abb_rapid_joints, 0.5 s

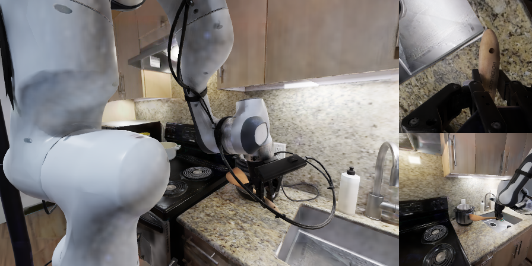R joints 22 0 -36 -155 -16 166 -56, 450 -105 175, 19 -12 -97, -82 53 -23, 22. Camera -52 -274 496, 72 67 -17, 67 -74 -3
MoveAbsJ [21.9,-0.1,-35.8,-154.5,-15.6,166.4,-55.8], vmax, fine, tool0;
g_MoveTo 21.8;

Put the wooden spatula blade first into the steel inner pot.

MoveAbsJ [22.2,-2.9,-33.5,-145.5,-37.3,158.9,-36.1], vmax, fine, tool0;
g_MoveTo 0.3;
